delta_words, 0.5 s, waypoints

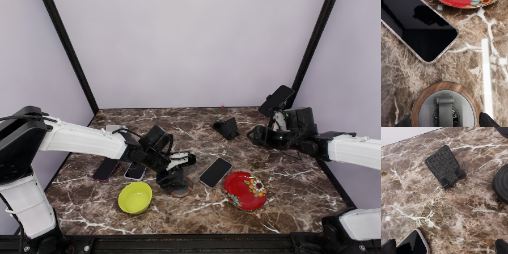R 257 490 512, -35 58 73, 92 37 15, 95. L -48 579 392, 60 80 3, 6 0 -100, 67. Camera 635, -1 65 76, 100 2 0

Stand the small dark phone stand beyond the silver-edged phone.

R tipaway 0 L left 2 up 32 tipleft 1 close 42
